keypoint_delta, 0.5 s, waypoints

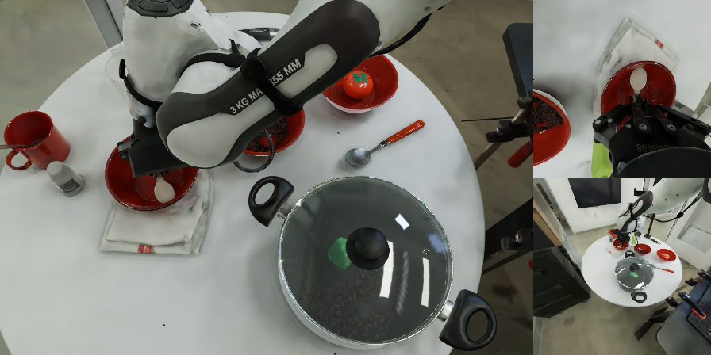R -204 616 335, -25 96 -11, -89 -27 -36, 11. Camera 667, -2 89 46, 100 2 0

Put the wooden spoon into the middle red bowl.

R492502503490497497510503505
